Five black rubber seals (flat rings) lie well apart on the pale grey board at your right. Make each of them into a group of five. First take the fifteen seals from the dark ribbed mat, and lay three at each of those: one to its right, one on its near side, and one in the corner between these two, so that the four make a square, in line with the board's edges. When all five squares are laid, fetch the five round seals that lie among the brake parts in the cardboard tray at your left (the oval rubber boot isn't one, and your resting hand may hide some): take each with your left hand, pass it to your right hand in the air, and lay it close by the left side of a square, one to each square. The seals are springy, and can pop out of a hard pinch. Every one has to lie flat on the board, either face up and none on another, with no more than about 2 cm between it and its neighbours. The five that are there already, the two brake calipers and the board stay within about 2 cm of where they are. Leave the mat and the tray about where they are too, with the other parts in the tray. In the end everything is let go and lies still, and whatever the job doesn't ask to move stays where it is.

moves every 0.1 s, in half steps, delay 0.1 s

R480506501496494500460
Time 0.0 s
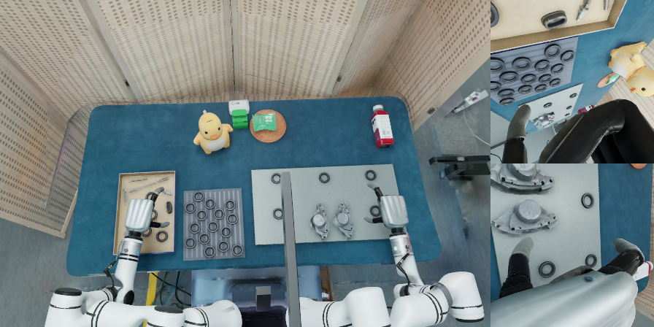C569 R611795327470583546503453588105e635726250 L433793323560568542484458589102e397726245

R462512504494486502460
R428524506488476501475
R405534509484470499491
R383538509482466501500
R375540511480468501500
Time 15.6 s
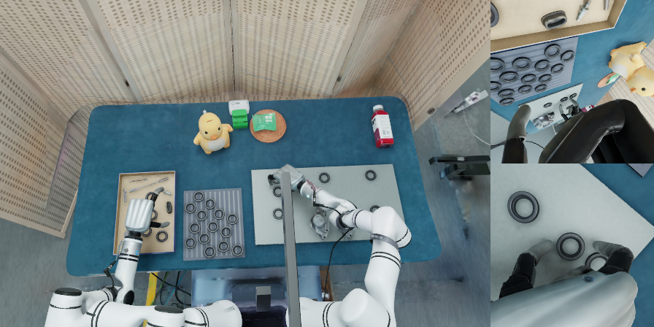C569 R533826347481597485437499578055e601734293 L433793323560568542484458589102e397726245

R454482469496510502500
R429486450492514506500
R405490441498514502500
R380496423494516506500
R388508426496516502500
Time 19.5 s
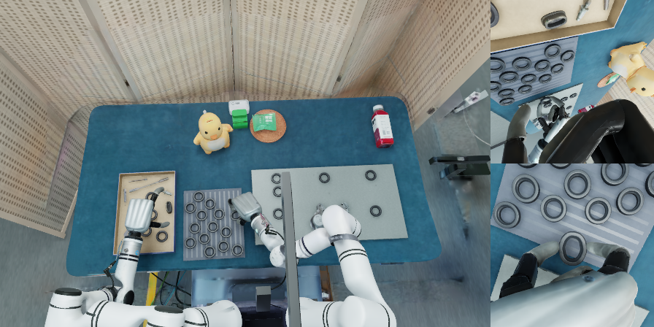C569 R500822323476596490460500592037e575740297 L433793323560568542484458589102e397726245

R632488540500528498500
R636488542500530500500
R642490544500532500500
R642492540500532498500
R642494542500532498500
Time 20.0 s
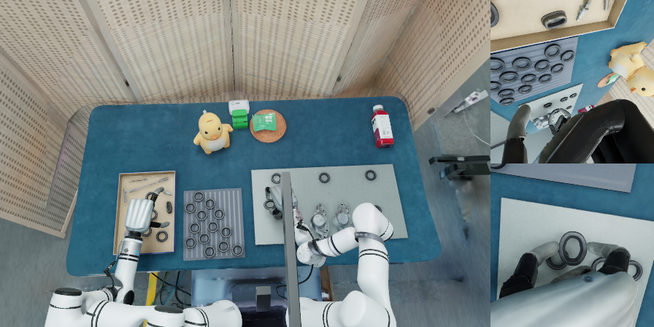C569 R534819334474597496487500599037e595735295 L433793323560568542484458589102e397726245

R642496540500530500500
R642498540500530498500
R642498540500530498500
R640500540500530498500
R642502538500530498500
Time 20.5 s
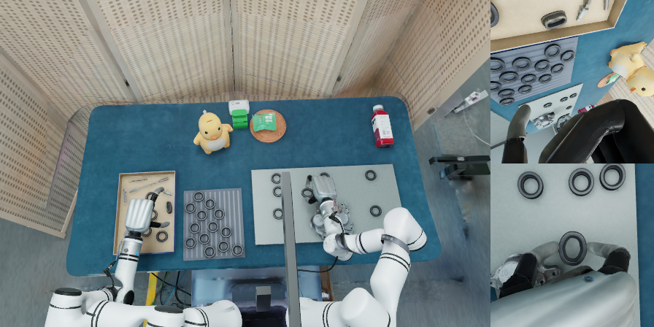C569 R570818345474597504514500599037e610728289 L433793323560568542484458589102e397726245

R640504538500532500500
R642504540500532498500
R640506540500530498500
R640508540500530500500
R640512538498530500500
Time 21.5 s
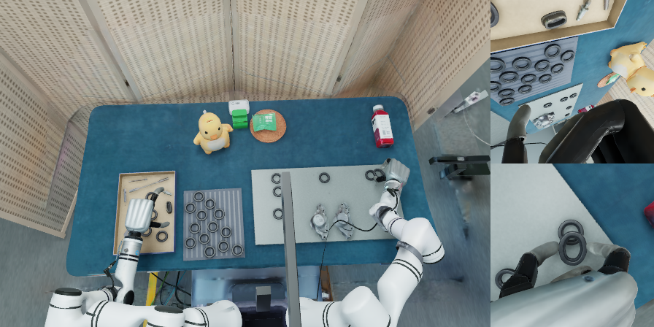C569 R637823364480597516561499579037e618728282 L433793323560568542484458589102e397726245

R534546508498508502500
R508540502
R496528498498500500527
R498516496498500500527
R500506500500500500513
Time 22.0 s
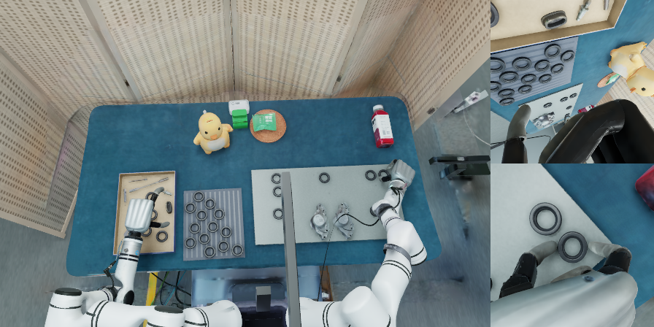C569 R644832366481597517566500575053e613739282 L433793323560568542484458589102e397726245

R498504500500500500505
R498504498
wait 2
R498490498
R498478498
R488456497502498500500
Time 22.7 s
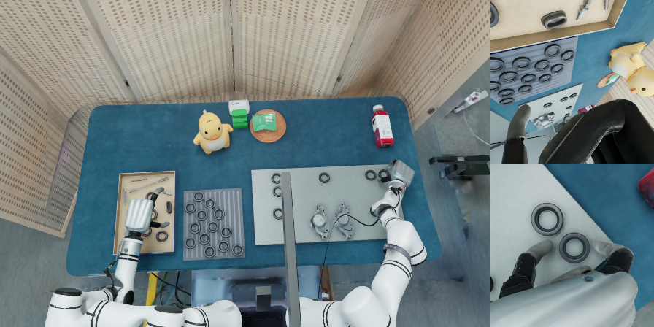C569 R643831365480597516566501576055e613737282 L433793323560568542484458589102e397726245

R472444494502494500500
R431444482500486500500
R398448470500482500500
R374460463500476500500
R372468461502474498500
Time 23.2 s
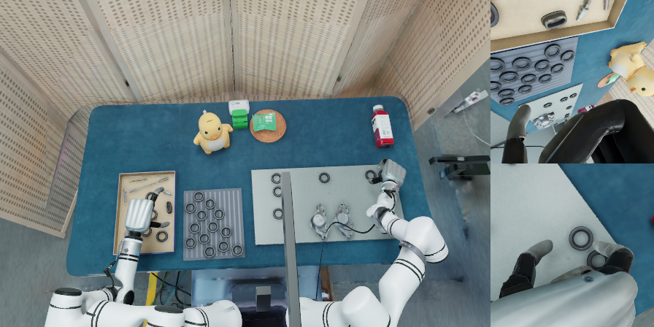C569 R623819359478597514555501583055e619723282 L433793323560568542484458589102e397726245

R368478456502470498500
R368482454500470500500
R370486453500468500500
R368490452500468500500
R367496448500466500500
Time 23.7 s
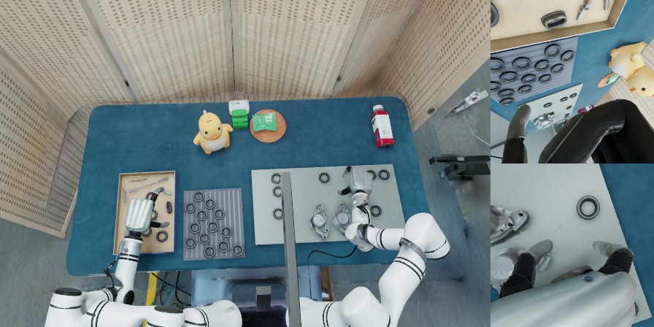C569 R589815347476597508530500595055e616722285 L433793323560568542484458589102e397726245

R365496448500464502500
R367498446500464502500
R367500444500462500500
R365502442500462500500
R367504440500460502500
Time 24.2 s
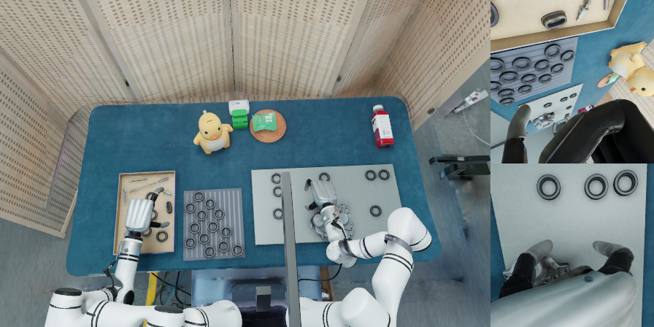C569 R555814333475597499497500600055e607728290 L433793323560568542484458589102e397726245

R367506438500458502500
R369508438500458500500
R367508436500456502500
R369510435500456502500
R371512435500454500500
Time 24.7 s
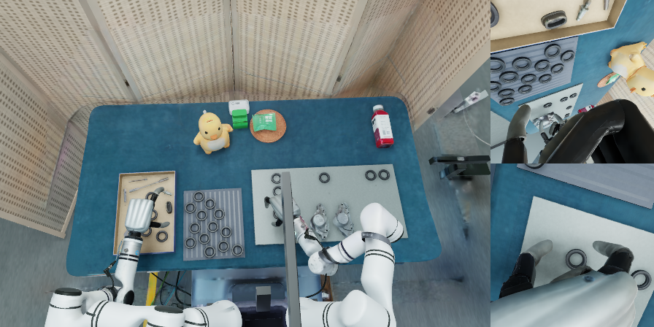C569 R521816318476597490460500592055e592734296 L433793323560568542484458589102e397726245

R370514433498452500500
R372516433500452500500
R374518431500452500500
R378522431500452500500
R382526433500452500500
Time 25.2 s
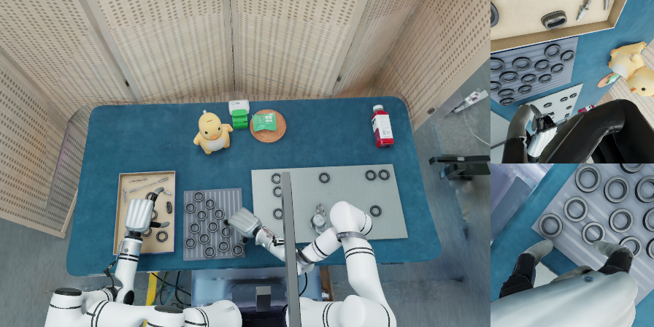C569 R489821301483597481426500567055e574736298 L433793323560568542484458589102e397726245

R403530442500458500500
R421532453500466500500
R452530471500480500500
R473528480500488500500
R490516491
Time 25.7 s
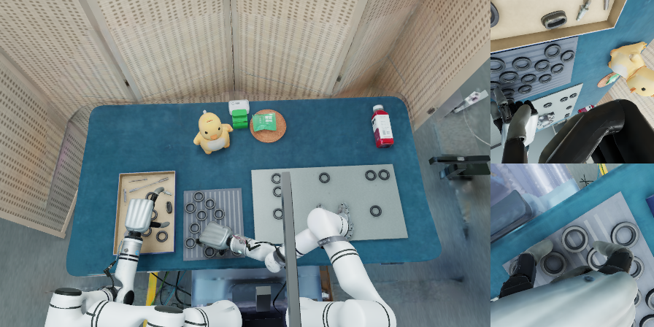C569 R472829291488597477411500546055e562740296 L433793323560568542484458589102e397726245

R498506496
hold
hold
R500512500
R500524500
R500524498
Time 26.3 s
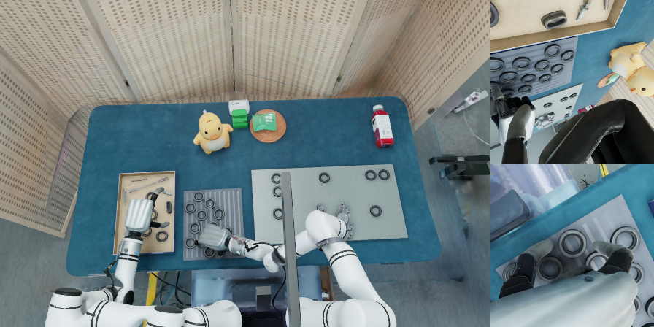C569 R471831291488597477411500546055e561742295 L433793323560568542484458589102e397726245

R500518498
R500512500500500500489
R502508498500500500489
R502504498500500500489
R500504500500500500493
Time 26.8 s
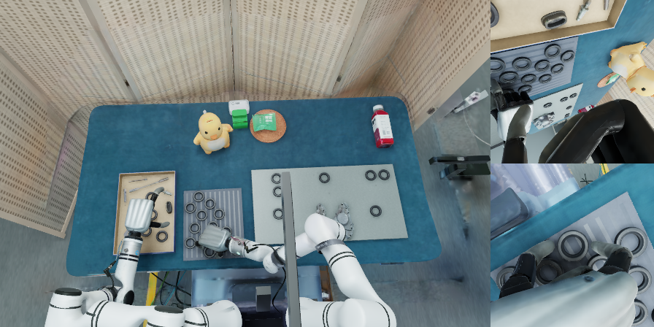C569 R471834291488597477411500546044e561745294 L433793323560568542484458589102e397726245

R500504500500500500494
hold
R502494500e492486506
R502486500e489478509
R500458502
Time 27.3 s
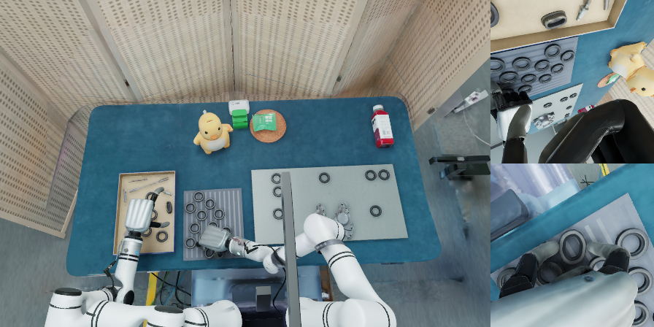C569 R471833290488597477411500546038e560743294 L433793323560568542484458589102e397726245

R500436502
R498454506
R500484506
hold
hold
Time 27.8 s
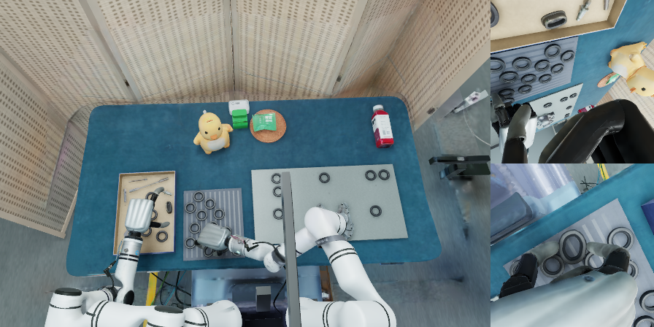C569 R471825291488597477411500546037e560736297 L433793323560568542484458589102e397726245

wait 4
R515490513500506500500
R533478524500510500500
R567472548500522500500
R594472565500532500500
R616478577500540500500
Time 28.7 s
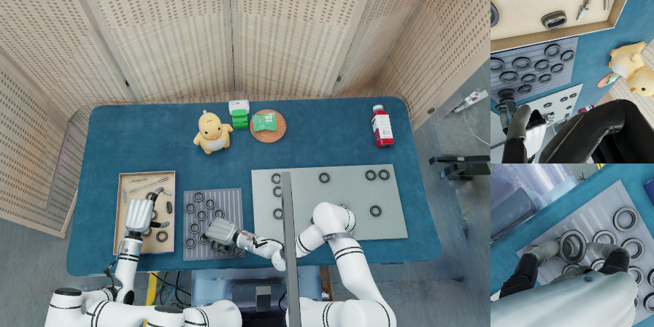C569 R483820299485597479418500558037e569732299 L433793323560568542484458589102e397726245

R624480579500540500500
R628484575500542498500
R628484575500542500500
R630486569500542500500
R634488570500544500500
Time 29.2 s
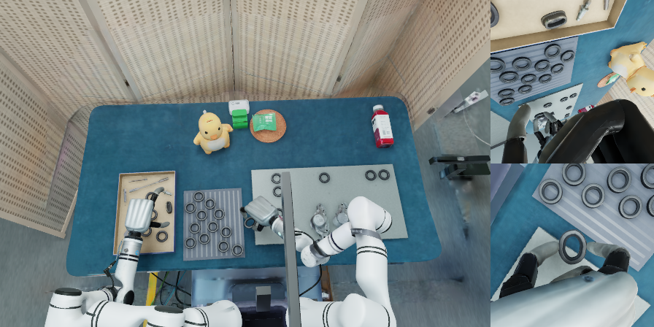C569 R512816316479597485441500581037e589727299 L433793323560568542484458589102e397726245

R633490564500544500500
R637492562500544498500
R637492556500544500500
R639494554500544500500
R641498550500544498500
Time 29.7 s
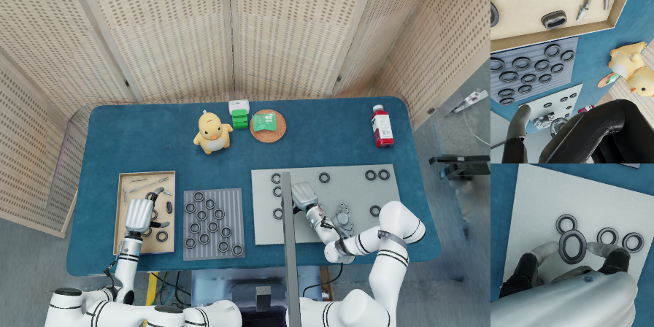C569 R546813332474596494477500597037e606722293 L433793323560568542484458589102e397726245

R643498550500546498500
R642500546500546500500
R642502542500546500500
R644508534500546500500
R644510532500546500500
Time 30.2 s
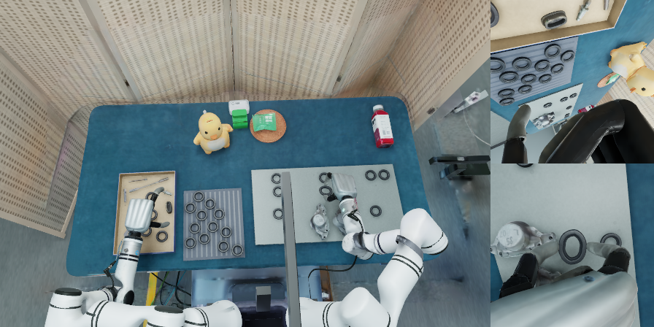C569 R586813345474597506522500598037e616718286 L433793323560568542484458589102e397726245

R645516528500546500500
R643520526500546500500
R637534518500544500500
R627546513500542500500
R592562505498530502500
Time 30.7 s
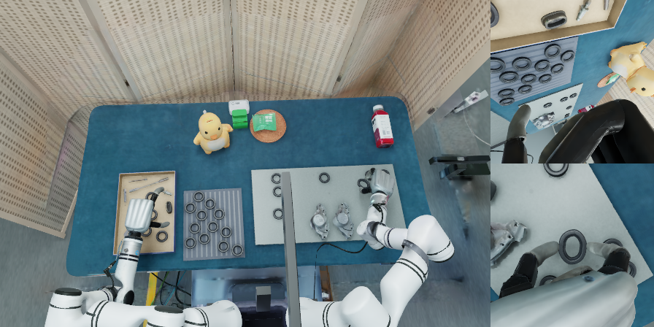C569 R623820351480597516559499581037e619722282 L433793323560568542484458589102e397726245

R562568504498520502500
R526560499498510502500
R506544496
R496528498500500500527
R498516498500500500527
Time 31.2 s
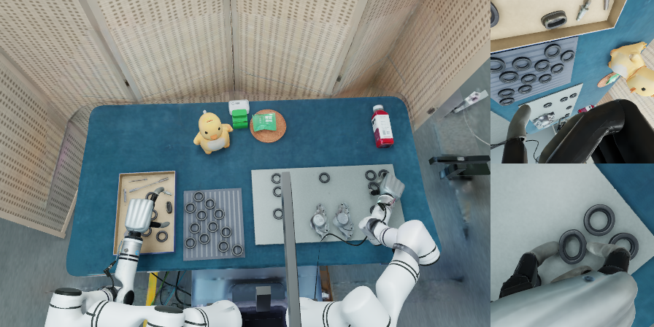C569 R631832352481597517566500575044e617732281 L433793323560568542484458589102e397726245

R498506498500500500513
R500502498500500500505
hold
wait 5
R500490500
R500478500
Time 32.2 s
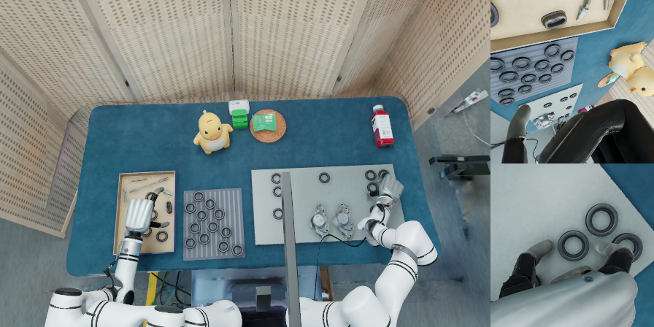C569 R631832351481597517566500575055e617733281 L433793323560568542484458589102e397726245

R490456499500498500500
R478442499500494502500
R438440494502484502500
R405442487502476502500
R375458479502470504500
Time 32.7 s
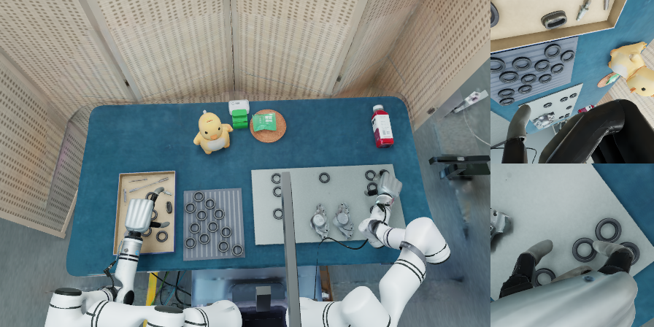C569 R618820349477596514557502582055e619723282 L433793323560568542484458589102e397726245

R373466477502468504500
R367478472500466506500
R369482475502468504500
R367488470502468504500
R364494466500466506500
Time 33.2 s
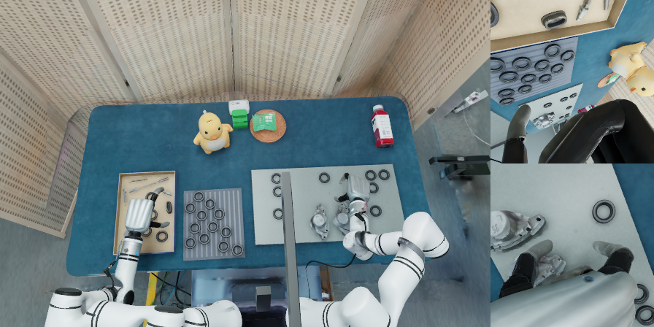C569 R585815342470595508531502595055e615722286 L433793323560568542484458589102e397726245

R366498466500468506500
R364500464502468506500
R362502460502466506500
R364504460500466504500
R366506458500468504500
